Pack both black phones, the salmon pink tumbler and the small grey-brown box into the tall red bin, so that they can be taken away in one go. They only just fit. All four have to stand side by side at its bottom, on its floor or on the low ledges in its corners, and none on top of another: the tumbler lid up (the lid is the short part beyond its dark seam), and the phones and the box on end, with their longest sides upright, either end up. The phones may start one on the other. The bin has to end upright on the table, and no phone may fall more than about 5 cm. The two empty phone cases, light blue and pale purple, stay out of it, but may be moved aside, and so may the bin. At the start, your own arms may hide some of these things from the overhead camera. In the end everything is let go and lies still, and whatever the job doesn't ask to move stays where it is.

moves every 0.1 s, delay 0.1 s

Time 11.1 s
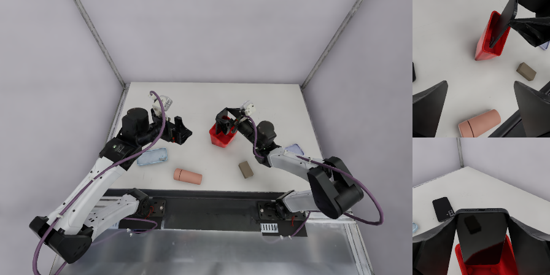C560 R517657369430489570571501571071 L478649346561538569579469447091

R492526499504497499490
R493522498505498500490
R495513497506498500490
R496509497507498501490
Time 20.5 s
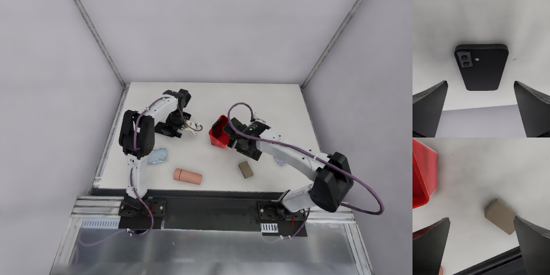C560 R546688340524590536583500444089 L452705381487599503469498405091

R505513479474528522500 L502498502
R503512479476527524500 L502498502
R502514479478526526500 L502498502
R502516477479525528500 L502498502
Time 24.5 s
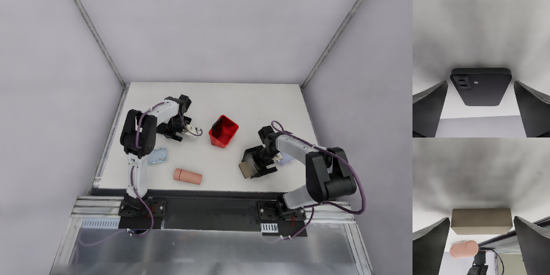C560 R552712327478597490539500408089 L452714380487599504469500405091

hold
hold
R499500499500500500460 L499500500500500500460
R499499499500499500460 L499499500500500500460
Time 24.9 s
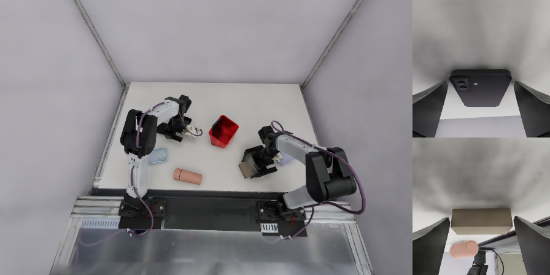C560 R552712327478597490539500408079 L452714380487599504469500405079

R499499499500500500460 L499499500500500500460
R500499499500500500460 L499499500500500500460
R502489505500500500460 L499487497500500500460
R503479509500500500460 L500475494500500500460
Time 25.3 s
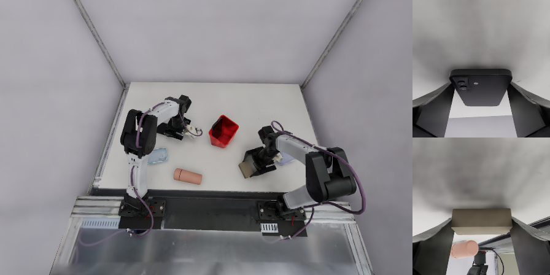C560 R552712326478597490539500408074 L452714380486599504469500405071

R508470522504496493490 L501463488500489500490
R511465533508492485490 L502451482500477499490
R517469537513487476490 L503444480502463499490
R523477534514484469490 L506441480504455498490
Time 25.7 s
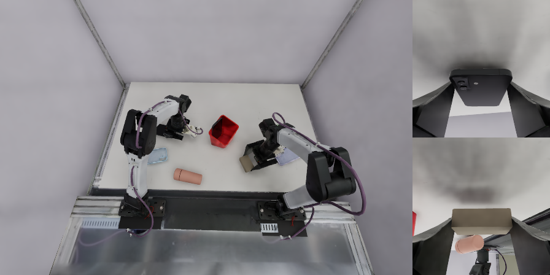C560 R553702336484599497541504409074 L451709377485599499484497401071

R526484529515482465490 L508447475504449498490
R530486531517482463490 L508453470502446499490
R532487534521482463490 L510460468501445499490
R533486537524481464490 L512463468501444499490
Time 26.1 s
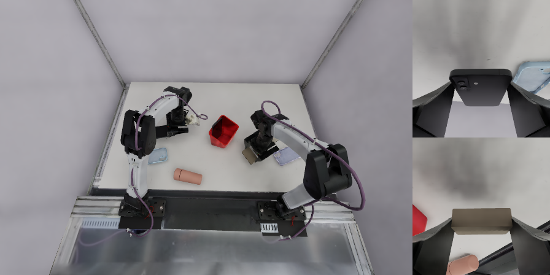C560 R558700342513599509557501418074 L453699372486599496531500405071

R533484541528480465490 L515470468501444499490
R533483545531480467490 L516474468500443499490
R535482545533480468490 L519477470500443499490
R535478547536479470490 L521478472501443498490
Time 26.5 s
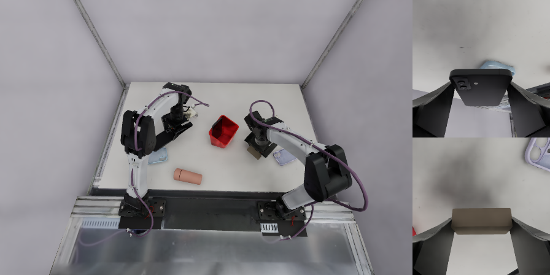C560 R566701349534588533572498431074 L457697364489599489574500433071

R534475551538479473490 L523480474502443498490
R532472553539479475490 L524481474502443498490
R531470555539481478490 L525483473502443497490
R532467556540482481490 L527484476503443497490
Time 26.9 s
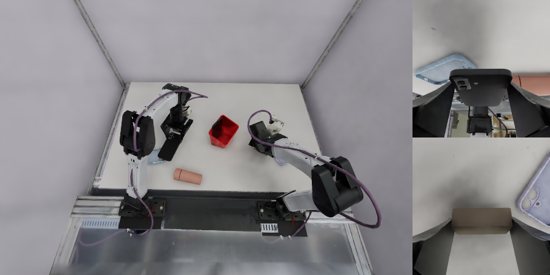C560 R574703356538569561587497450074 L462697357494598484598502479071

R533466556539483484490 L529487479504443496490
R531463555540483486490 L530489482505443496490
R532466554537482489490 L532493484505443496490
R532470554536481490490 L534495486505443496490
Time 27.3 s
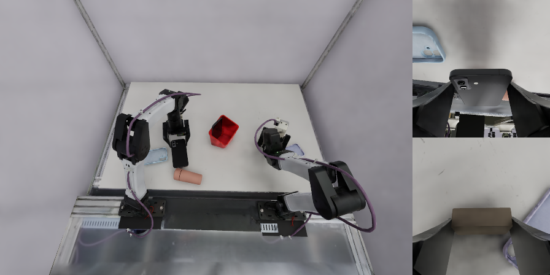C560 R585704364536551578592496460074 L467698351499599483597505524071

R531478547529484492490 L536498488505443495490
R527486538522487493490 L537500489505443495490
R514491525515490494490 L540506489505448494490
R506497517511493496490 L542511490506453494490
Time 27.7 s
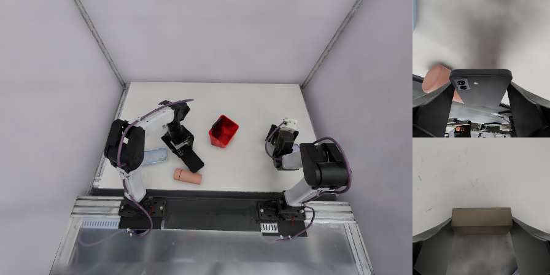C560 R596705376529532590595500469074 L474703344504599486572506569071

R501497510507495497490 L541517493506467493490
R500497506505497497490 L537520496505479493490
R500497503502498498490 L529515504505488493490
R500497502 L523512508505492493490
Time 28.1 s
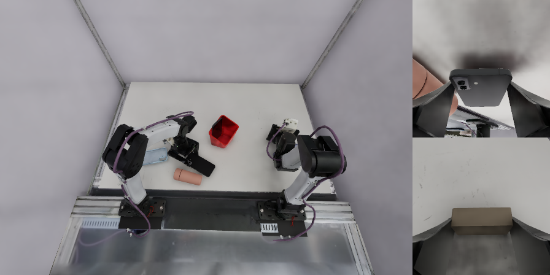C560 R597705379526526593596500473074 L484712338507599491550504587071

R500497501 L516507508503495494490
R500497501 L511502505502497495490
R500497501 L506500503501498497490
R500497501 L504499501
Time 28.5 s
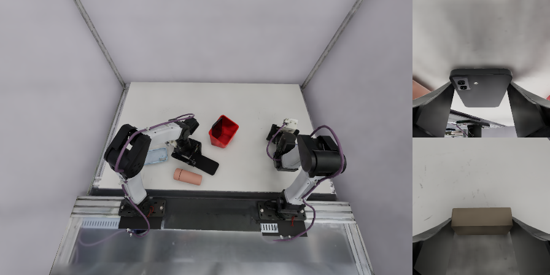C560 R597705379525525593596500474074 L486714340511599494546500589071

R500498501 L503499500
R500498501 L503499499
R501498501 L503499500
R501498501 L503499500
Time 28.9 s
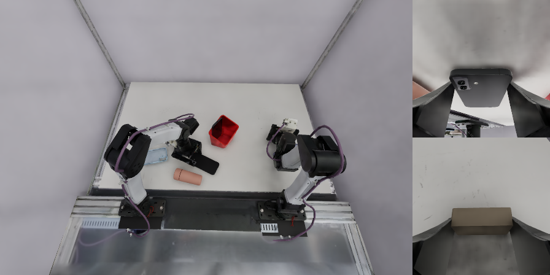C560 R597705379525525593597499474074 L486714340511599494545500589071

R501498501 L502499500
R501498501 L502499500
R501498500
R501498500
R501498500
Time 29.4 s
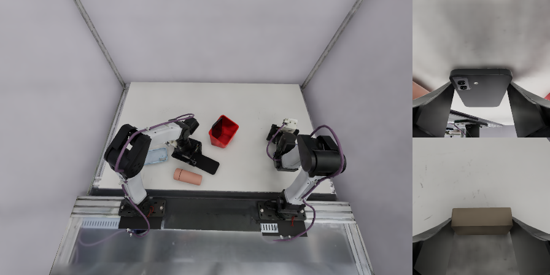C560 R597705379525525594597499475074 L487714340512599494545500589071

R500498500
R500498501
R501498501
R500498501
R500498501
R500498501
hold
R500498501
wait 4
R499498501501500500517 L500500500500500500520
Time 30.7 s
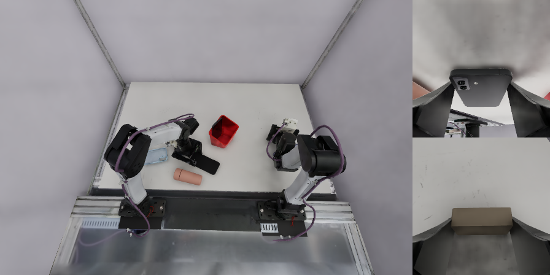C560 R597705379525525594597499475074 L487714340512599494545500589071

R499498501501500500517 L499500500500500501520
R499497501501500500516 L499499500500500501519
R499498500 L498499501
L498499502
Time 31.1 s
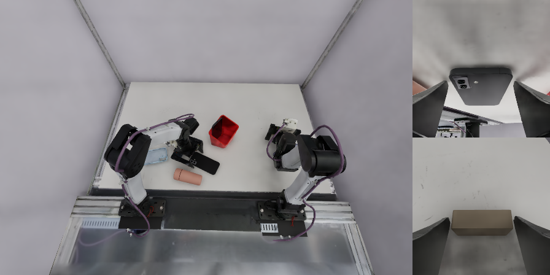C560 R597704379525525594597499475090 L487714340513599494545500589090

R500498500 L498499502
R499494496 L499493502
R497490491 L498487502
R495484485 L499478502
R494483481 L499470502
R493484480495497501500 L494462502
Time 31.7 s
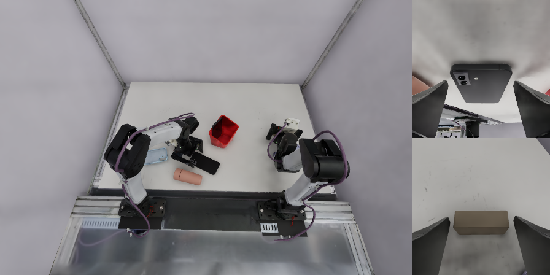C560 R596698376525521595597500475090 L487712340512599492545501589090

R493487479491494502500 L487457501502499500500
R492493482481485502500 L470455494502494499500
R489500485473476502500 L455455488501491499500
R488508490465469501465 L444466472499487498500
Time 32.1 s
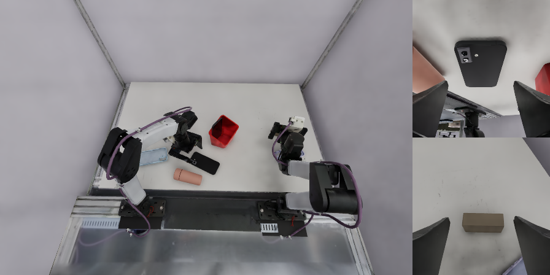C560 R596687373518523596598500481090 L483699341514599497541497591090

R482512492461463500465 L441479455497485499500
R476518489458461499475 L454499442494487499500
R474521484457460498500 L469507442495489498500
R473523483457461495500 L486516456496492498500
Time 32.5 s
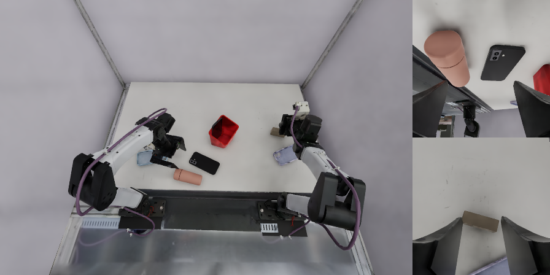C560 R595682377493549587599494511055 L467694327516599498528497596090

R475521481457462493500 L494521468497494498500
R477519480459463491500 L499516484498496498500
R480516480460464489500 L501510493499497498500
R478516479461465486500 L503502500501498498500
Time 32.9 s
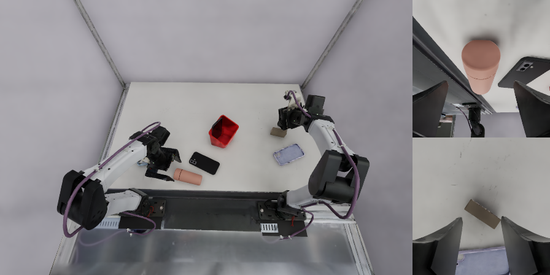C560 R593684380477576562590492542055 L465699319516599495524501597090

R480515478462466484500 L503501501
R486515477463468480500 L502501499
R491514476464469477500
R496514476466470473500 L501501498
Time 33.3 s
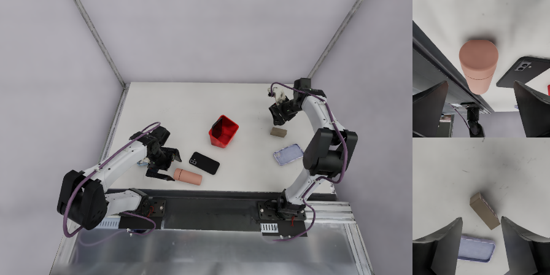C560 R588686383479592532572493569055 L465699319517598496523500597090

R498513476467470471500
R501512477469471469500
R505510479471472467500
R508509480474475467500
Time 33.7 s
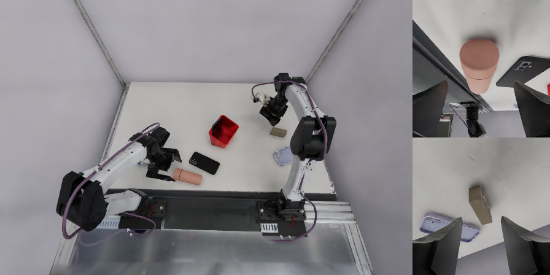C560 R585690384497599510552493585055 L466699319518598496522500597090

R510507482477477467500
R510507485481481472500
R510507489485485477500
R509503490489490485500
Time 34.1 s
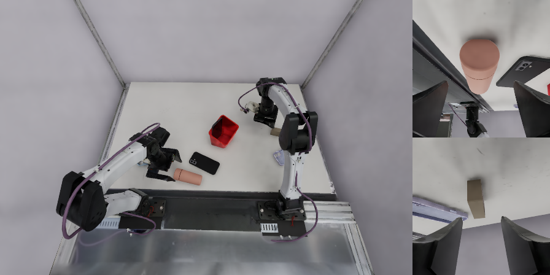C560 R585695383523597498532494595055 L466700319518598496522500597090

R508499489491494490500
R506497488492496493500
R504497487492497495500
R503498487491497496500
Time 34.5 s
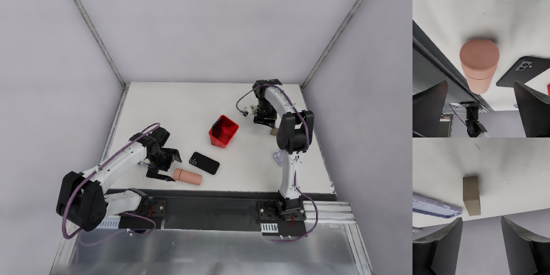C560 R586696384530595498527494596055 L466700319518598496522500597090

R502499486491497496500
R501499487492498497500
R500499489493498498500
R500499492495499499500
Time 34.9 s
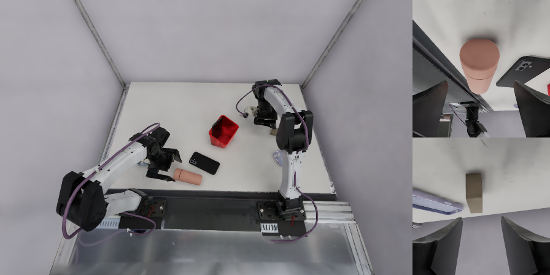C560 R587696382533594494525497597055 L466700319518598496522500597090

R501499496
R501499499
hold
hold
